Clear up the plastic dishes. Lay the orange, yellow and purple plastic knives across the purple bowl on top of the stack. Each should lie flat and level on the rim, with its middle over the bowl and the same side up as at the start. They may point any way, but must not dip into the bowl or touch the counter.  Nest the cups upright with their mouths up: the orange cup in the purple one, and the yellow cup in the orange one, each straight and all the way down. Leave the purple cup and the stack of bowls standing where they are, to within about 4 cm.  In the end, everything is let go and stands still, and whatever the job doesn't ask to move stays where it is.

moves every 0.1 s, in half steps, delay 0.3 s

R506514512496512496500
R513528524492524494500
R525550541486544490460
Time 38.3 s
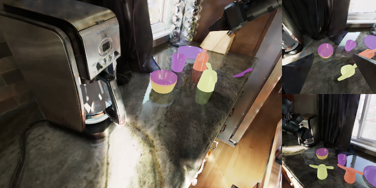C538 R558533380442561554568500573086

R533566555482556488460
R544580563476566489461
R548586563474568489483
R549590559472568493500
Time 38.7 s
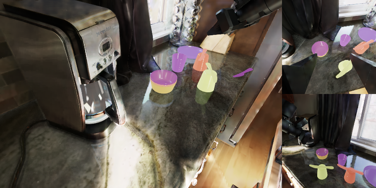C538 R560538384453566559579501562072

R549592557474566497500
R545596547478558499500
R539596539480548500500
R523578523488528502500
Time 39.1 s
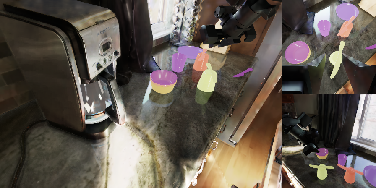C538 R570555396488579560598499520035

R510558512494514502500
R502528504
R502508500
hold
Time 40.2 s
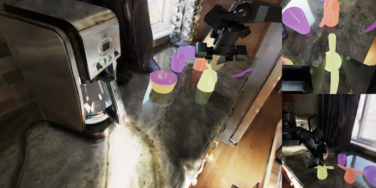C538 R578577404508587549599500484033

R500520500
R500514500
R500506500500500500467
R500506500500500498467
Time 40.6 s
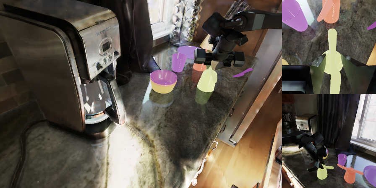C538 R578583404508587549599500484033

R500504500500500498481
R500504500500500500488
R500504500498500500488
R502504498498500500488
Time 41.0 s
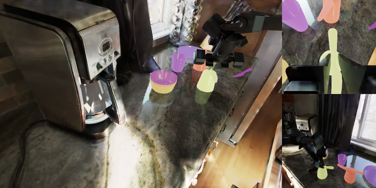C538 R578584404508586550599500484013

R500504500
R500504498
hold
hold
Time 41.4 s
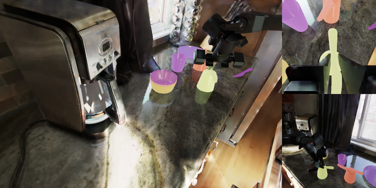C538 R578584404508586550599500484013

R488488502500494498490
R472470503500486498490
R426470506500462500490
R388476507502440500490
R364486499502430500490
R360490491502430500490
R364494481502432500490
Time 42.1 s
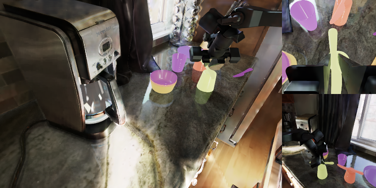C538 R568580405500587550600499501013

R363498473502434500490
R369500465502436500490
R373506459502440500490
R407514464502456500490
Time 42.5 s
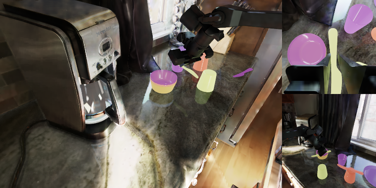C538 R541580402476587544588500548013

R437522475502470500490
R474514491500486500490
R490504498
R498496500
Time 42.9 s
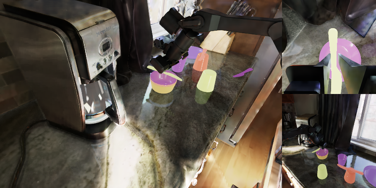C538 R519582395462587532565500576013

hold
hold
hold
R500506502
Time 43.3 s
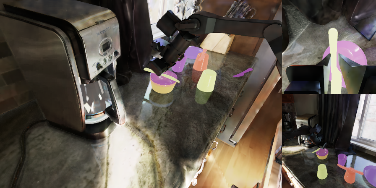C538 R517584394461587531561500579013

R502518502
R502524500
R502518500
R500510500500502500514
R500506500500502500512
R498502498500500500511
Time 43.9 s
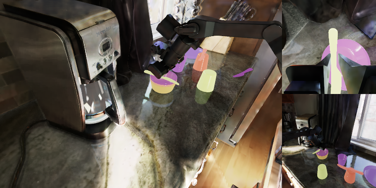C538 R517587394461587531562500579013

hold
hold
hold
hold
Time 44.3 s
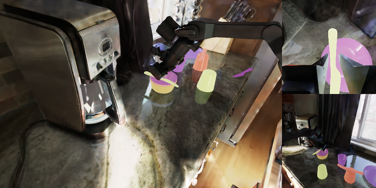C538 R517588394461587531562500578023

R502478502
R504460504500502500500
R525442533502516502513
R546440563502530504513
R568458584504542504505
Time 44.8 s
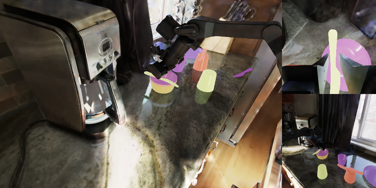C538 R517586394461587531562500578022

R576476592504548504500
R584492592504550504500
R588496590504550504500
R596498584504548504500
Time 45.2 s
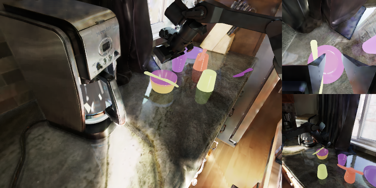C538 R525576405466585539575500566035

R598498580504548502500
R602502574504548502500
R604500572506550502500
R608502565506550502500
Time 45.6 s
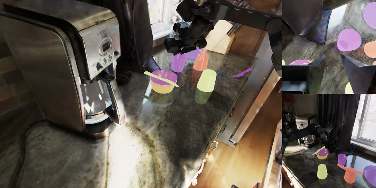C538 R545575425482583553594500533034

R610500561506548502500
R607504555504546500500
R605506551504544500500
R577512540504532500500
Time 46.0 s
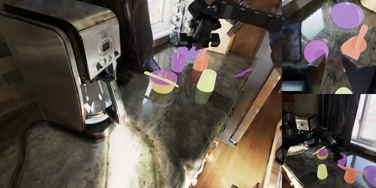C538 R566575439501581559600500499034

R549516531502522500500
R518512516500510500500
R504504504
hold
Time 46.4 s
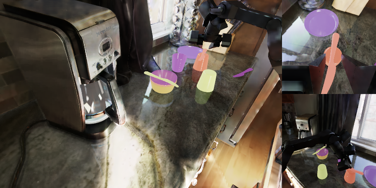C538 R584577448517579559596500473034

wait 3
R500510504
R498526508
R498528508
R498526506
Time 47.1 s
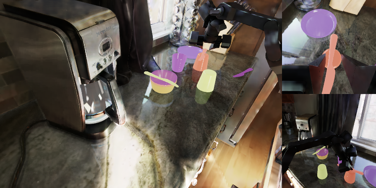C538 R585578449518579559595500470034

R500520504
R500510502
R500504500500500500466
R500502500500500500466
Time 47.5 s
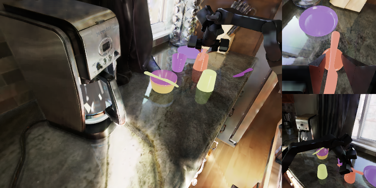C538 R585583451519579559595500470034

R500502500500500500480
R500504500500500500488
R500504500500500500488
R500502500500500500488
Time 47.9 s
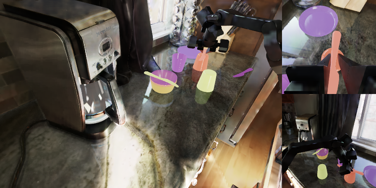C538 R585584451518578559595500470012

hold
hold
R490486492500494500490
R484470486500490500490
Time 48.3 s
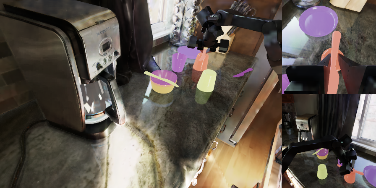C538 R585584451518578559595501470012

R443468469500470500490
R407474456502452500490
R389486445502442498490
R388490439502440498490
R392492433504440498490
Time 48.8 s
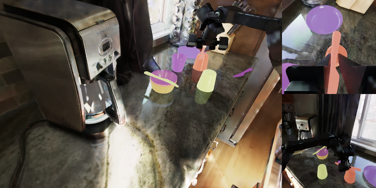C538 R581580448514579560597500478012

R394496429502440500490
R398496422502438500490
R400496418502438500490
R404494410502438500490
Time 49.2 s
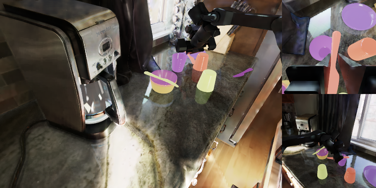C538 R559579436489579560598499519012

R410496408502438500490
R416500406502440500490
R424506406504442500490
R446514429502456500490
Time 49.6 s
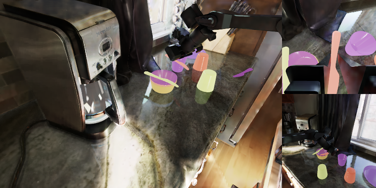C538 R537580417462579547578500563012

R465518453502470500490
R486510480500488500490
R496502496
R498494500
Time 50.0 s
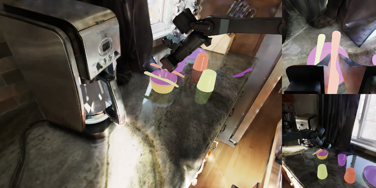C538 R524582401448579531551500586012

R500494502
R500496500
R500496502
hold
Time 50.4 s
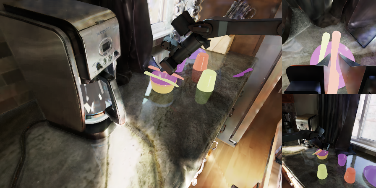C538 R522583399447579529548500588012

R500496500
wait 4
R500510500
R498520500500502500490
R500526502500504500490
R498522502
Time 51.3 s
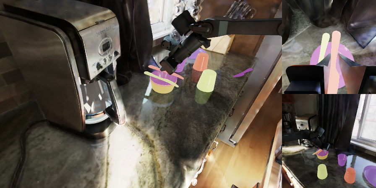C538 R522583399446579530548500588012

R500514500500502500514
R500506500500502500513
R500504500500500500512
hold
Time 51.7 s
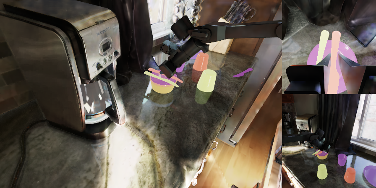C538 R522587400447579531550499587012

hold
hold
hold
R508486508500506500500
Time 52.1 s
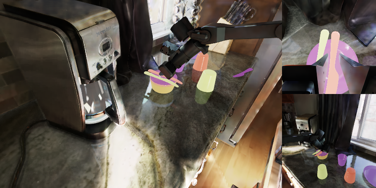C538 R522588400447579531550499587023

R516470518500512500500
R549468549498530498509
R578480574496546498509
R598492586496556498505
R604494584496558498500
